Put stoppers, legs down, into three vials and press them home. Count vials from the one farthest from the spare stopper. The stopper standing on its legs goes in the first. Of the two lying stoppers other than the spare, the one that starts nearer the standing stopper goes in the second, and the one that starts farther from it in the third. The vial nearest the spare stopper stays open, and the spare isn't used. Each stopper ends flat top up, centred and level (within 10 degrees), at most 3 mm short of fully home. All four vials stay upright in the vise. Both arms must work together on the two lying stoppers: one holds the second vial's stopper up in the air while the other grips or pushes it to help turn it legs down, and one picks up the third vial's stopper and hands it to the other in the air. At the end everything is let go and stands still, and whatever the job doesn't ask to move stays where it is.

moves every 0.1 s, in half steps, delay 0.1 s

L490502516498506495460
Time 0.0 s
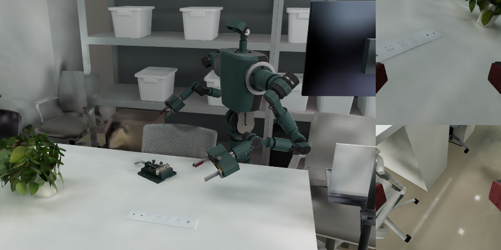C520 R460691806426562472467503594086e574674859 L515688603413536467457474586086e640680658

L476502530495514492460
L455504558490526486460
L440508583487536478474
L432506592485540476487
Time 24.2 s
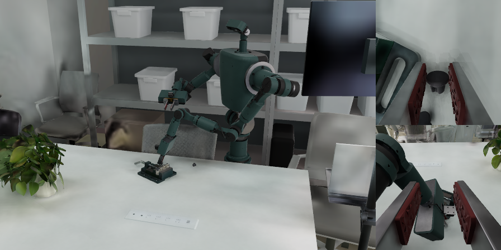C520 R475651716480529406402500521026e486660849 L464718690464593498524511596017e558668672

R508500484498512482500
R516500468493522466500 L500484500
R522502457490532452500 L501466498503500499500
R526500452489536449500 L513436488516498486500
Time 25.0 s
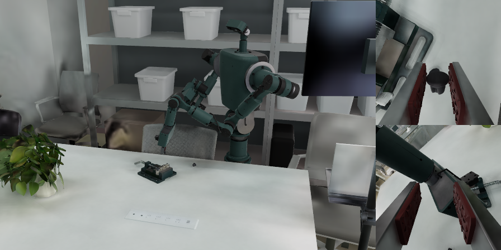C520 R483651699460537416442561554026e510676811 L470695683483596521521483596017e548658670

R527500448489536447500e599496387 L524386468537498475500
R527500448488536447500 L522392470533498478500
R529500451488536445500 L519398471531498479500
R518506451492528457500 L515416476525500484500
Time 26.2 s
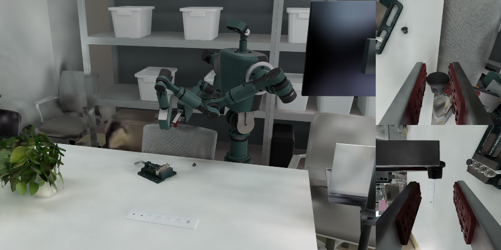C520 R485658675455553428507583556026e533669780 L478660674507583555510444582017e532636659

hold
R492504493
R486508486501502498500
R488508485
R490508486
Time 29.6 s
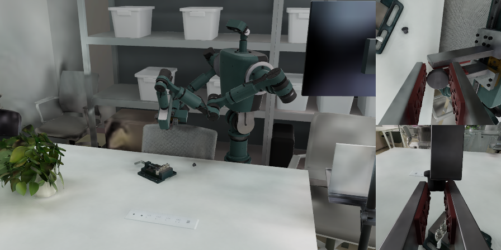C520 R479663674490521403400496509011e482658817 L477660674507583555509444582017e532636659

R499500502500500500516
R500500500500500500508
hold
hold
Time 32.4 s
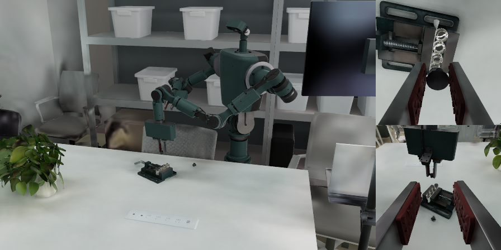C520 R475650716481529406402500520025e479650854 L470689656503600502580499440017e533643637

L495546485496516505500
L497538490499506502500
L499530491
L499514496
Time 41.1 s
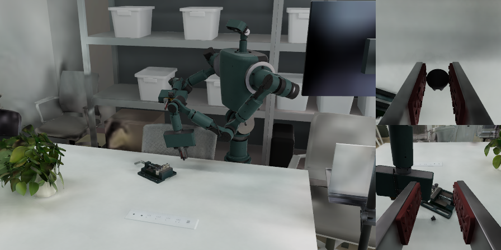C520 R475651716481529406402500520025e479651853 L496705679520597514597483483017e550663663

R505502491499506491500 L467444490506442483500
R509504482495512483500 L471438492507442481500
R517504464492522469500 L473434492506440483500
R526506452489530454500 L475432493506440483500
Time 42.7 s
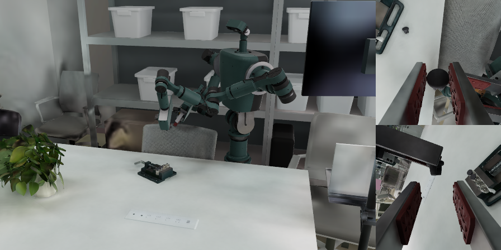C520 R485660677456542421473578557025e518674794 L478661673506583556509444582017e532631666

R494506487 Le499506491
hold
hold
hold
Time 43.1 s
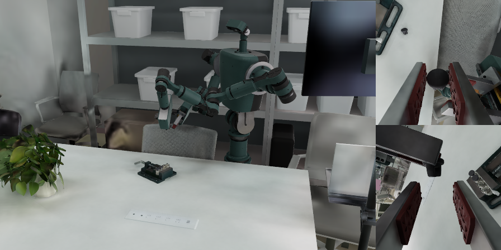C520 R485661676456543421473578557025e519673792 L477660674506583556510444582017e532631666

hold
hold
R492500493
R484502486
R486504484
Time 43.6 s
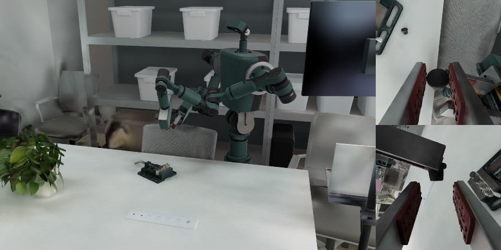C520 R483660674456542421473578557025e518673792 L477660674506583556510444582017e532631666

R489506483
R495504490500500500481
R499502497500500500481
R500500500500500500495
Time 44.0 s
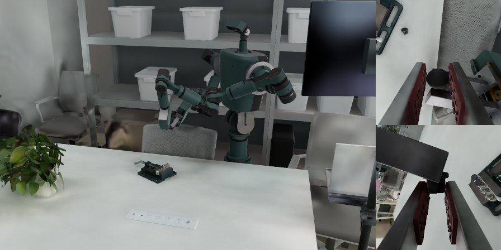C520 R481661672456542421472578557011e518672791 L478660674506583556510444582017e532631666

hold
hold
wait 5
L500500500500500500514
L500500500500500500513
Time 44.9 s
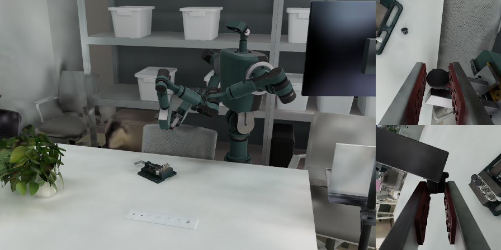C520 R481661672456542421472578557011e518672791 L478660674506583556510444582021e532631666

L500500500500500500505
hold
hold
hold
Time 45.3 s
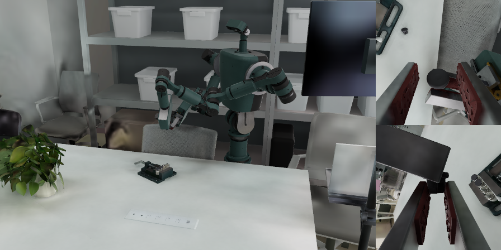C520 R481661672456542421472578557011e517672791 L478660674506583556510444582031e531631666

L502490494
L502480488
R499502502502492511490 L501480485
R499502502503486522490 L502484488
R497504503502480530504 L500490494
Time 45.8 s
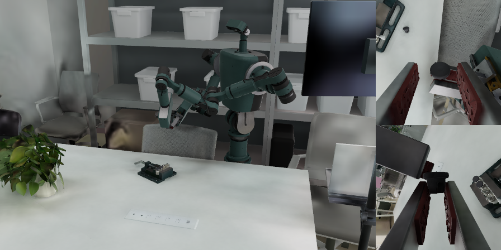C520 R481661672457539419464575556011e514672794 L478657671506583556510444582031e531630664

R497506503504476536500
R494506504507474541490
R494506504505470544490
R494506504505470544504
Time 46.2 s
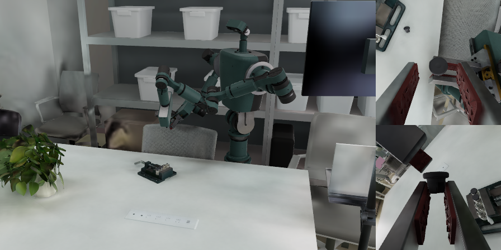C520 R481662673464530411432557546011e504671803 L478656671506583556510444582031e530629664

R492504505506470547500 Le500508489
R490502505504468546490 Le500508489
R490504505505470544490e446470538
R492502504504472542504e452468527
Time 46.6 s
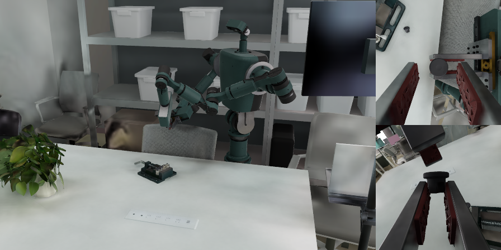C520 R479663674477523405408526528011e491666812 L478656671506583556509444582031e530630663

R493502502503474537500
R493500502504480531490
R493500502503484527490
R496500501502492513504
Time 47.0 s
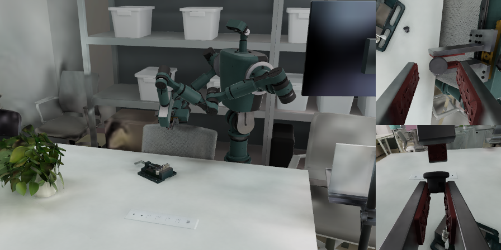C520 R479663674488521403401501512011e483659816 L478656671506583556510444582031e530630663

hold
R500500500500500500490
hold
R500500500500500500504 L500508506
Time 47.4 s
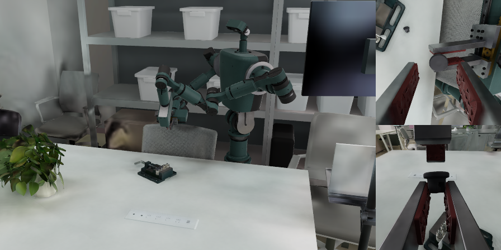C520 R478663674488521403401500512011e481658817 L478656671506583556510444582031e531630663

L500516513
R500500500500500500490 L500518513
L502518511
R500502500500500500504 L502510507500500500480
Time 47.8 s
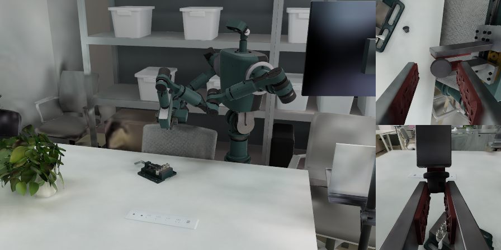C520 R478663674488521403401500512011e481658817 L478660673506583556509444582031e531632664

L499502502500500500480
R500500500500500500490 L500500500500500500492
L500500500500500500494
R500500500500500500504 L500500500500500500494
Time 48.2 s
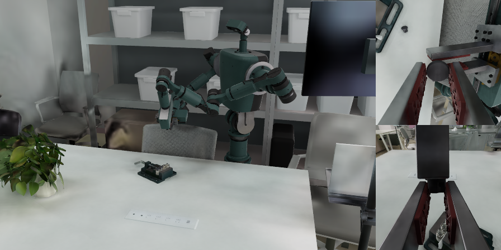C520 R478663674488521403401500512011e481658817 L478660674506583556509444582018e532632665

L500500500500500500494
R500500500500500500490 L500500500500500500504
hold
R500500500500500500504
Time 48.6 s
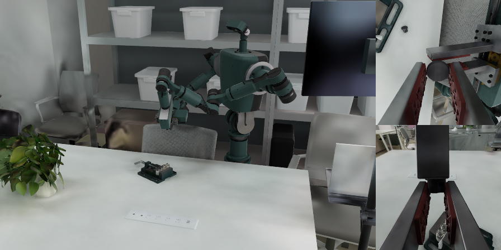C520 R478663674488521403401500512011e481658817 L478660674506583556509444582018e532632665

hold
R500500500500500500515
R500500500500500500515
R500500500500500500506
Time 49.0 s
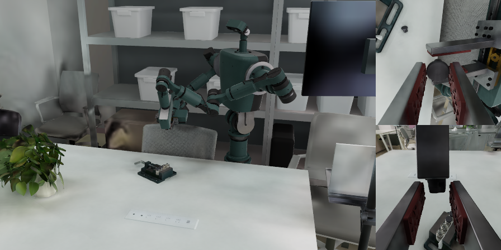C520 R478663674488521403401500512025e481658817 L478660674506583556509444582018e532632665

hold
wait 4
R501496515
R504494531
R503486561 L499506497499512504500
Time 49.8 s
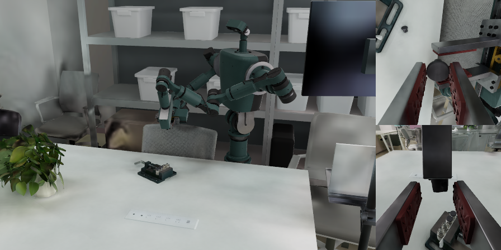C520 R479662676489521403401500511025e481657820 L478660674506583556509444582018e532632664

R503480584502500501500 L498510495498522506500
R494476598506506500500 L496520488496538511500
R487472602507508498500 L495528483493554519500
R485470594507508498500 L494530481491560520500
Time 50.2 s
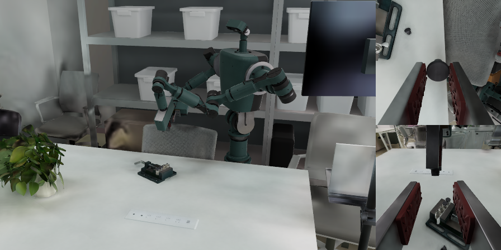C520 R479656697487524404401501514025e478653837 L478664672514585550539449577018e530632659

R483472587507508498500 L494530481491562520500
R487478570506506500500e506486560 L494532481491562518500
R490484558504506499500e511494546 L494532481491562518500
R494488540 L494530481491562520500
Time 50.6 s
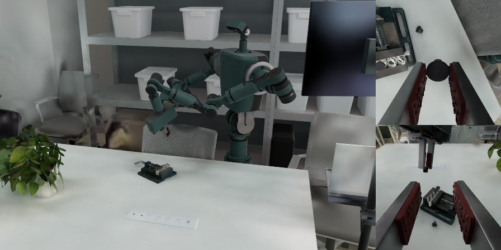C520 R476652711482528406402500519025e476649850 L477670668521590537574460554018e529632653

R496492524502502501500 L494532483492562521500
R498496512 L494534483492562521500
L494532483491562520500
L494532483491562520500e508528477
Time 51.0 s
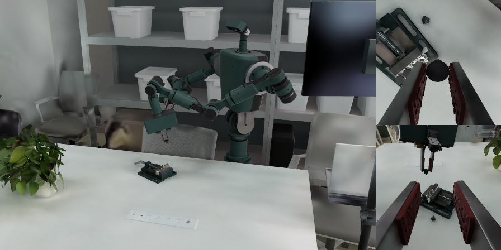C520 R475651716481529406402500520025e477647854 L475677664520596521596477513018e529634650

Re508514496 L494534483491562520500e511534474
Re510514497 L494536481491562518500
L494534481493562519500
L494534481493560519500
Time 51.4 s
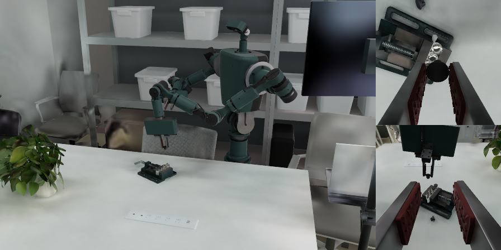C520 R475651716481529406402500520025e478648854 L473685660510599506591493460018e532642644

L495538483491556518500
L497542486493536512500
L498544489498518506500
L497536490499508502500
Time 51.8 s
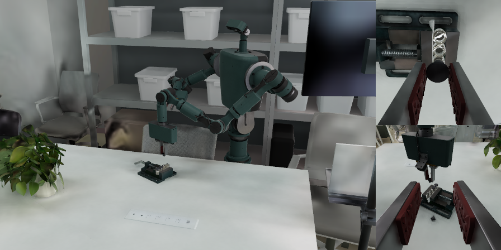C520 R475651716481529406402500520025e478648854 L472692658501600500577499436018e536649640

L498530493
L499516497
hold
hold
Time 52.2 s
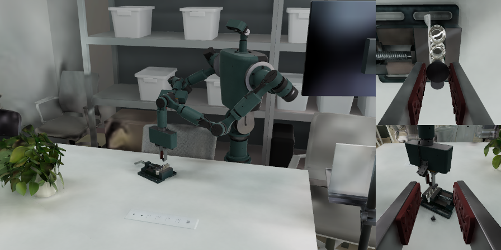C520 R475651716481529406402500520025e478649854 L472697656501600500575499434018e538651639

hold
L501512503
L502524505
L503526503
L504522501
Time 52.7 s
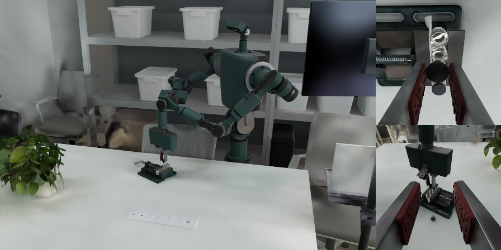C520 R475651716481529406402500520025e478649854 L472700657501600500575500434018e538652639

L502520501
L500518500
L500516500
L500516500
